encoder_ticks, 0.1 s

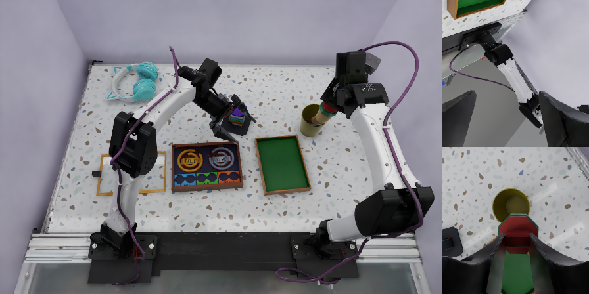R joints 4 83 86 -50 22 31, 374 -322 260, 65 -32 -68, -54 -84 -12, 30. L joints -30 125 113 -65 56 -62, 301 -56 204, -31 -78 -54, 54 -62 57, 76. Camera -170 24 964, 48 -1 -88, 0 -100 1
2093,2991,3023,1481,2295,2401,30,1701,3471,3339,1307,2685,1338,76

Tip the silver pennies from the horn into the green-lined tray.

2149,2885,2922,1586,2302,2383,0,1688,3472,3363,1337,2672,1229,78
